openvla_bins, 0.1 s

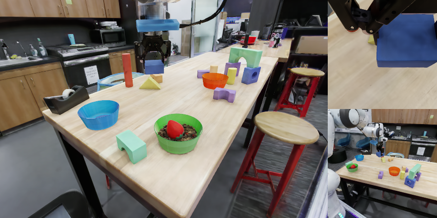R -42 -175 657, 1 86 51, 98 -11 16, 73. Camera 276, -2 -88 -48

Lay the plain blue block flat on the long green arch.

138 122 129 128 127 127 94
